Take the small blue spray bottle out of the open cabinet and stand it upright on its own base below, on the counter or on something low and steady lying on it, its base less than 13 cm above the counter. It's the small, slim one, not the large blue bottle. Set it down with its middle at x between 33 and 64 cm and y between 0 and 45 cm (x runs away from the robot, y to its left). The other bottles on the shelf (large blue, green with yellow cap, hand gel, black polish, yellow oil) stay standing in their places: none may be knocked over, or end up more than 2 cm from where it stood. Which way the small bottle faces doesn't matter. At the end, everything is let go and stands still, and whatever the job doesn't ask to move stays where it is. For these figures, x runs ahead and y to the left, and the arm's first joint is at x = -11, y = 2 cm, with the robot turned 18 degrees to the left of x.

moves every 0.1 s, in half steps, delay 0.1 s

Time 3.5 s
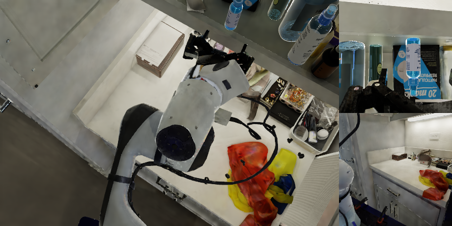C571 R532671357536542584408499539087e468693204

hold
hold
hold
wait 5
R504508526500500500494
R512518553500500500494
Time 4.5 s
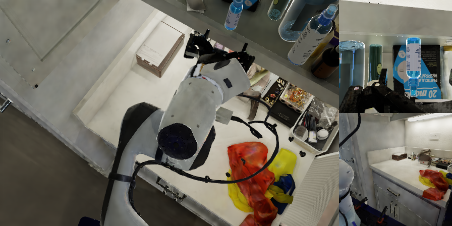C571 R532671358535542583408500539085e468694206

R516518559
R523518573500502500493
R526512575503502499493
R525506572503502499495
R524502565
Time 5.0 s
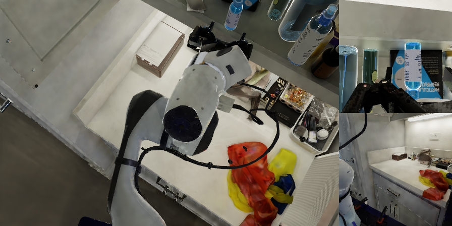C571 R534676368535544583408500539074e471695213

R520498550
R518496543
R517494536
R515494531
R514496528
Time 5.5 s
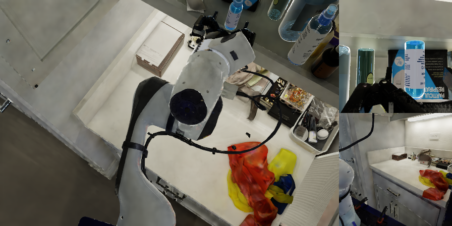C571 R537677375535543583408500538074e474697221

R515498526
R514498523
R514498523
R512498518
R510498513
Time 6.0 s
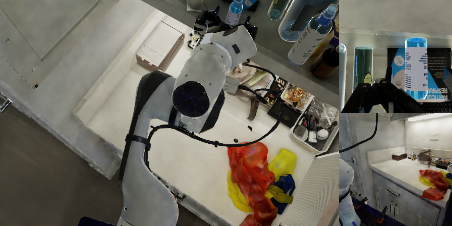C571 R538677379535543583408500538074e475699225

R509498508
R507498503
R506498501
R506500501
R505500498
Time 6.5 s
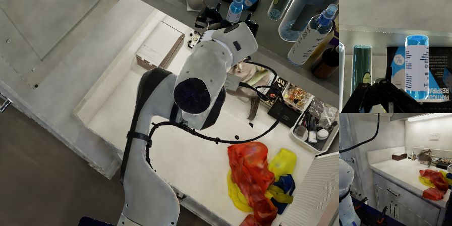C571 R538677380535542584408500539074e476700226

R505502498
R505502498
R505502498
hold
hold
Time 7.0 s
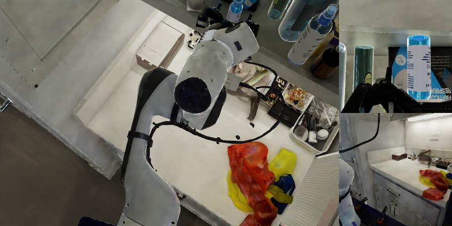C571 R539677380536543583408500540074e476700227

hold
hold
hold
R497500501500500500460
R498500499500500500460
R498500499500500500460
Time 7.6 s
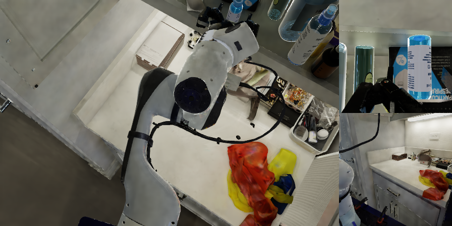C571 R539677380536543583408500540061e476700227

R498500499500500500460
R500500500500500500460
R501500498500500500460
R501500498500500500466
R501500498500500500469
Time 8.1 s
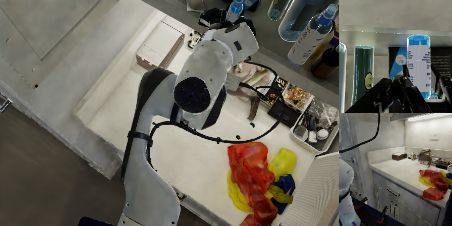C571 R539677380536542583408500540031e476700227

R500500500500500500469
R500500500500500500469
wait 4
R499488497
R499476497
R492468479
R484462462
R472470438
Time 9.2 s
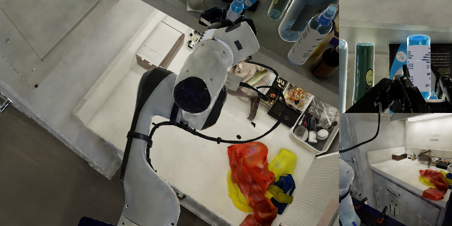C571 R539674379536542583408500540031e476699225

R462480416
R461494413
R454516406497496501490
R450532400497494501490
R447544396497492501490
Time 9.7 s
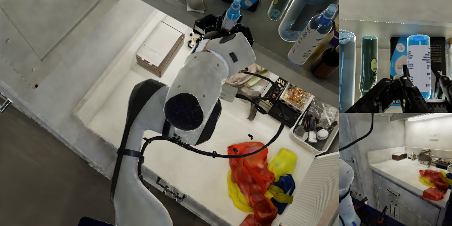C571 R534670367536542583408500540031e472696215

R455538417500492500490
R457558433500486500490
R457576449503480499490
R456594455503476499490
R466578463503482499490
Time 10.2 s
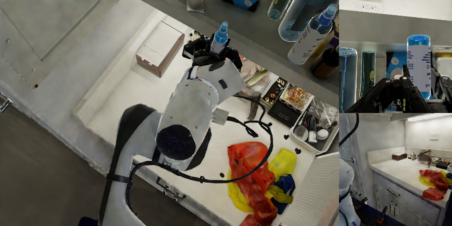C571 R527679358530544585406500533031e467693202

R472582468503482499490
R475582476504480500490
R475592483505478498490
R480576485505482498490
R482578486505482498490
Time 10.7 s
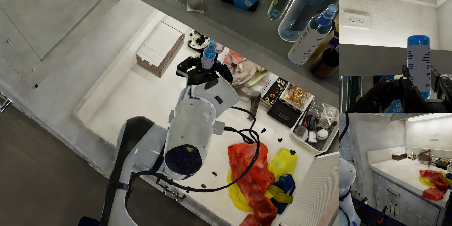C571 R523694357520544587403500523031e467693196

R480580487504480500490
R479588489504478500490
R484570487505484498490
R483572488505484498490
R481576489505482498490
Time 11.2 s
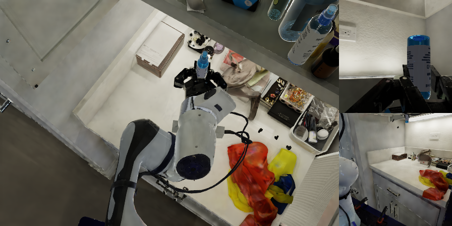C571 R520709358511544589401499512031e470693195

R479586489505480498490
R486570487505484498490
R486574487505484498490
R485578489505482498490
R483588493504480500490
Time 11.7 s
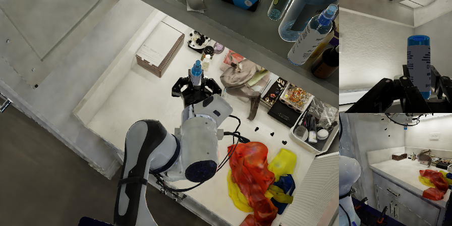C571 R516723359500544590400499500031e473693195

R489572491504486500490
R486576492503486499490
R485580495503484499490
R481594498503480499490
R487578499503484499490
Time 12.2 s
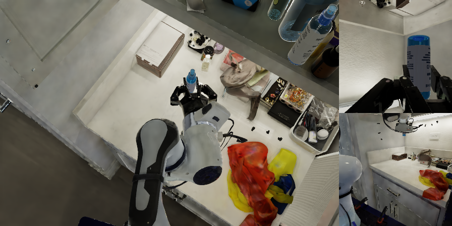C571 R513737359490543590401499490031e477694197

R489582500503484499490
R486584503503482499490
R483596504501480498490
R490580502502484496490
R491584505502490496490
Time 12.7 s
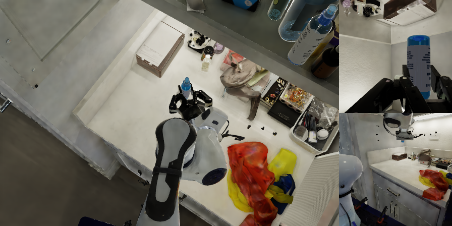C571 R509752359480543588402498479031e478694202

R489586506502492496490
R486598507501494498490
R491582505
R493584506
R493586506
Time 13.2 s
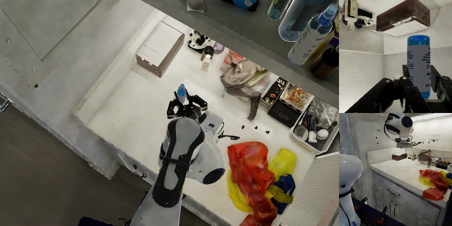C571 R506766361476543587403498475031e474695210

R489596506
R495582502
R497584503
R497586503
R497594503
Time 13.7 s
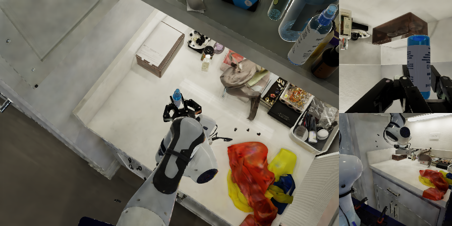C571 R502780363475543587404498474031e469696219

R503580499
R504582500
R504578500
R504576502
R505562498
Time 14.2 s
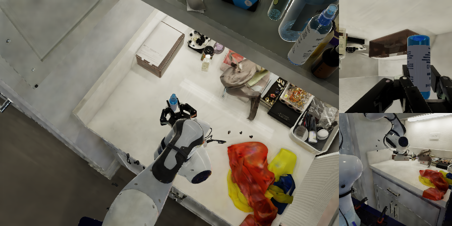C571 R500795364475543587404497474031e464699228

R505552498
R505542498504502495490
R507536499504502495490
R508532497504502495490
R511526496
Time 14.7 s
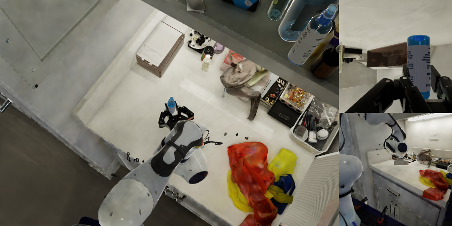C571 R498804365475543587404498473031e462702234

R511522496503504497490
R510520498503504497490
R510520498503504497490
R510520498504504495490
R511514496504502495490
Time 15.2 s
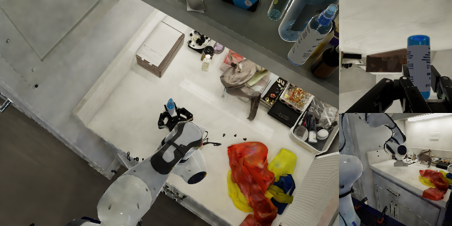C571 R498808365475543587404497473031e460704237

R512508497504502495490
R513502495503504497490
R515498496503504497490
R512498497504504495490
R512498497504504495490
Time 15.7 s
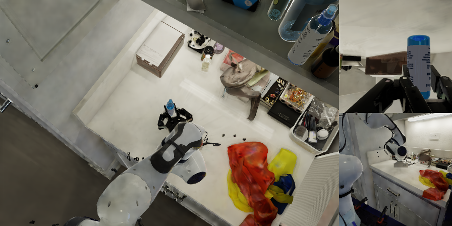C571 R498809365475543587404498473031e460705238

R511498496
R507500494
R505502493
R501502494
R500500496
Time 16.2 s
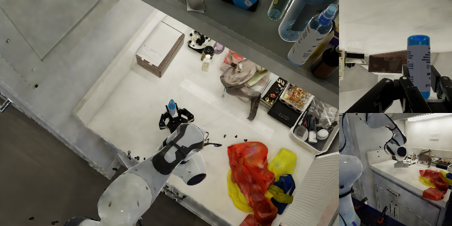C571 R499809365477542588403500474031e460705238

hold
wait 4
R498496499
R498496499
R498496499
hold
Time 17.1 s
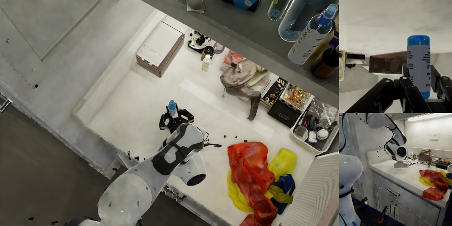C571 R499809365477542588403500475031e460704238

hold
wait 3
R498508499
R498512499
R500516500
R501518503
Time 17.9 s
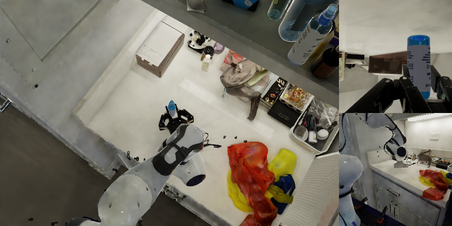C571 R499809364477543587403500475031e460704238

R503520503
R504522506
R506526507
R506528507
R508530508
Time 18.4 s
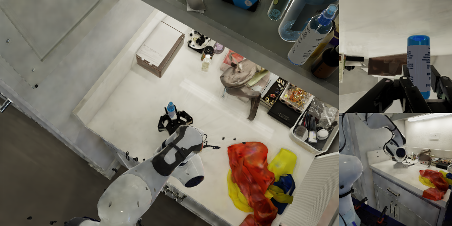C571 R498811363478543588403500475031e460704238

R508534508
R508538508
R507542505
R500500500500500500490
hold
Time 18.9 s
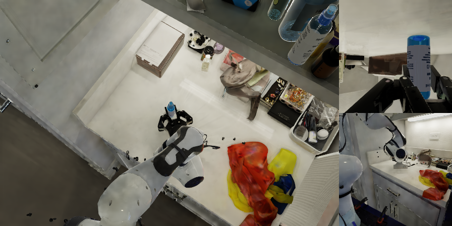C571 R498811364478541588403500475031e460705239

hold
hold
R500500500500500500530
R500500500500500500530
R500500500500500500530
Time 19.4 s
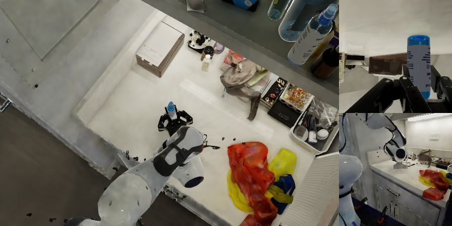C571 R498811364478541588403500476039e460705238

R500500500500500500522
R500502500500500500513
hold
hold
hold
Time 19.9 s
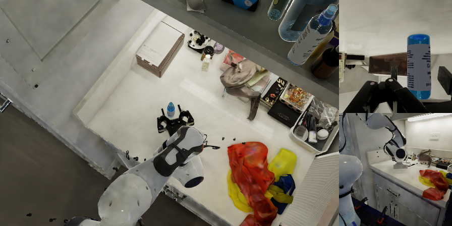C571 R498811364478541588403500476061e461704237

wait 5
R505484483500500500507
R510468463500500500507
R518438429500500500517
R523410401502498501512
R521402396504498502516
R514404402505498504507
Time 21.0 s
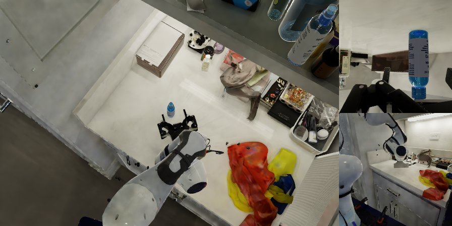C571 R503804355479543588403501476081e466700228

R502432429505498504506
R493458456505496504500
R492480477
R496494489
R502500494
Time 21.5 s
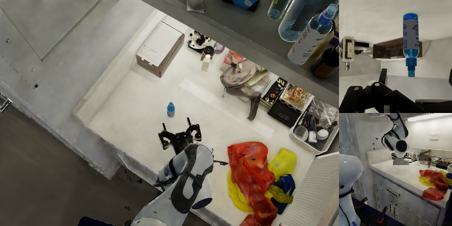C571 R503795346477540589403499476087e474695212

R503498497
R504496500
R504496500
R504496500
R504496502
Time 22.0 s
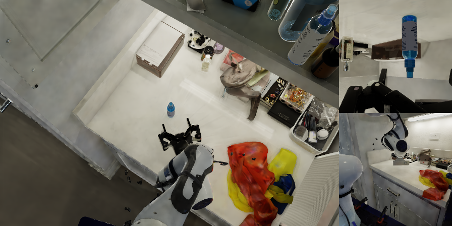C571 R503795346477541588403500475087e474695211

R502496501
hold
hold
hold
hold
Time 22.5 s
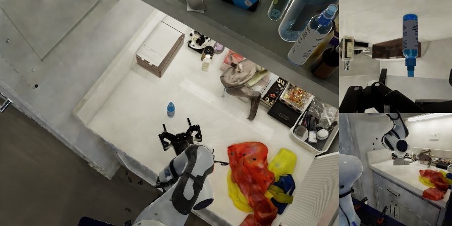C571 R503795345477541588403500475087e474695211

hold
hold
hold
hold
hold
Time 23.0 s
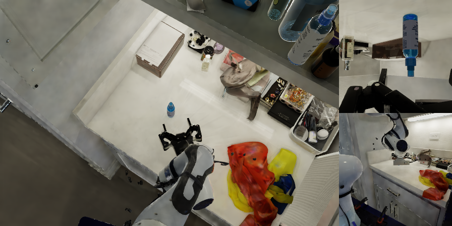C571 R503795345477541588403500475087e474695211

hold
hold
hold
hold
hold
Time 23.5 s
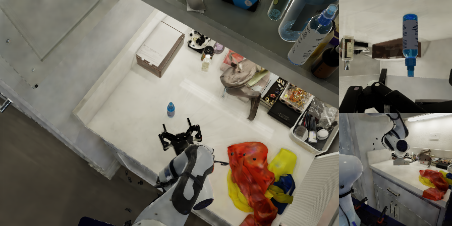C571 R503795346477541588403500475087e474695211

done
